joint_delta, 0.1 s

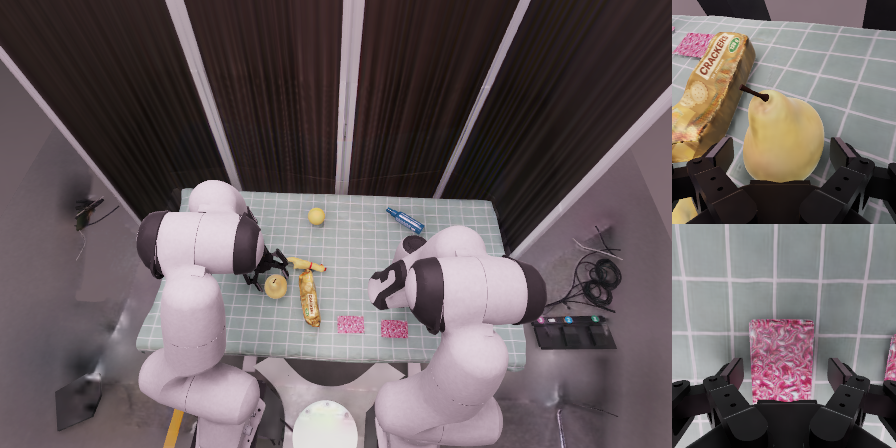R joints 0 14 5 -156 -7 170 51, 386 -209 15, -1 0 -100, -100 -8 1, 75. L joints -10 26 16 -132 -36 114 145, 365 195 34, -49 -49 -72, -48 84 -25, 85. Camera -94 -30 1222, 51 3 -86, 10 -99 2

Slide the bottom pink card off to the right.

R504506497507499500502499 L495503500501500503499500
